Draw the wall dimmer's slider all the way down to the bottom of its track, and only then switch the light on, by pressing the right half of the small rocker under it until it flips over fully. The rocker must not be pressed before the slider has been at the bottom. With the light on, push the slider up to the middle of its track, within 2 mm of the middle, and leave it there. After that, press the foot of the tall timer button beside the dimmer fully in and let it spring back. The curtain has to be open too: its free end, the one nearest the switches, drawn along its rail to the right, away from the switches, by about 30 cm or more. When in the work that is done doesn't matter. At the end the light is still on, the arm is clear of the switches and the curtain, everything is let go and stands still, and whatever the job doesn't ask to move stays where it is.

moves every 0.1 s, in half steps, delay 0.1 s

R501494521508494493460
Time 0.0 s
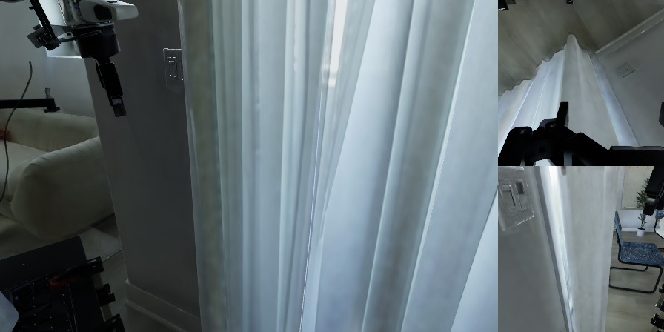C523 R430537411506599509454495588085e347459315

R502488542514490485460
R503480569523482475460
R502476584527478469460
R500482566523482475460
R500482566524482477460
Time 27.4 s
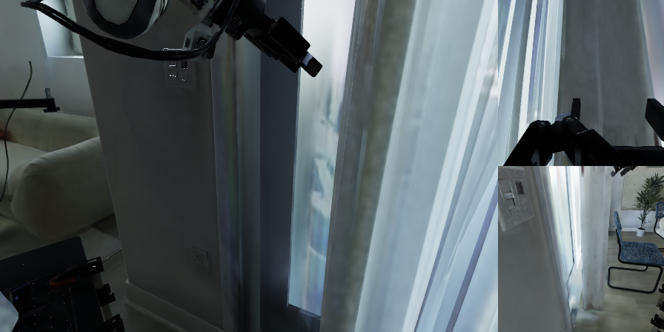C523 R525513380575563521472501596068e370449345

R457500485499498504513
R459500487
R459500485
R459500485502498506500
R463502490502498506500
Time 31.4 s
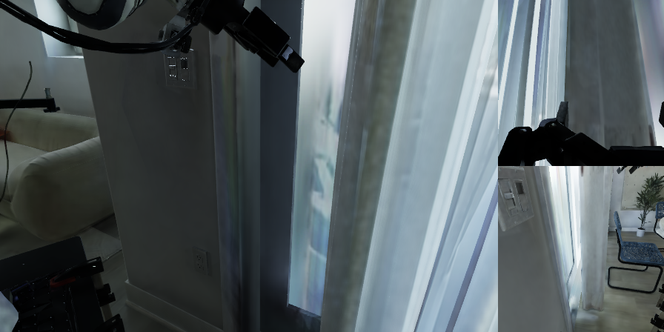C523 R518512376573564522472500596085e362450343

hold
hold
hold
hold
hold
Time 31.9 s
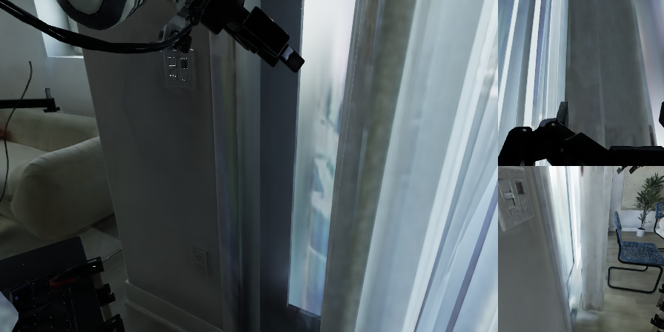C523 R518512376573564522472500596085e362450343

done
